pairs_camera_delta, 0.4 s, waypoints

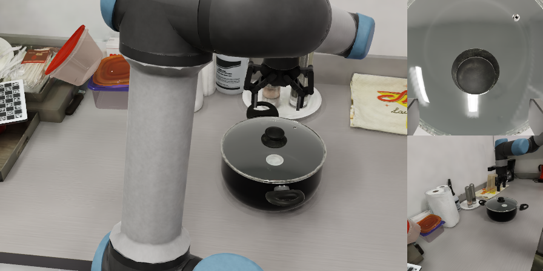R 159 -67 1263, -1 80 60, 99 8 -9, 85. Camera 940, 0 -80 -60

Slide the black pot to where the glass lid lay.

position x=+16 y=+116 z=-99 rotation rx=+0.1 ry=-8.1 rz=-6.3 grip=+1
